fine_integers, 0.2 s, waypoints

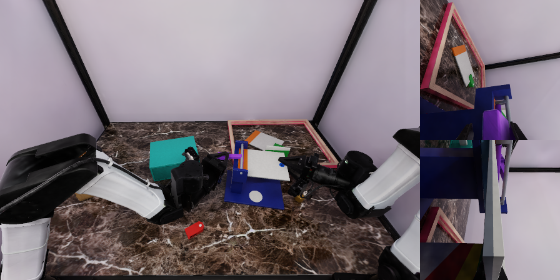R 315 -231 143, 50 86 -1, 0 1 100, 5. L 319 -40 152, 83 -56 -8, -4 -20 98, 34. Camera -89 1 581, 76 1 -65, 0 -100 -1
31547,-23101,14340,5176,19331,19153,495,31927,-3974,15178,15938,6676,8762,3388

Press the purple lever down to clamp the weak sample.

31547,-23101,14337,5177,19321,19165,4400,32019,-3898,15445,16291,6464,9013,4238
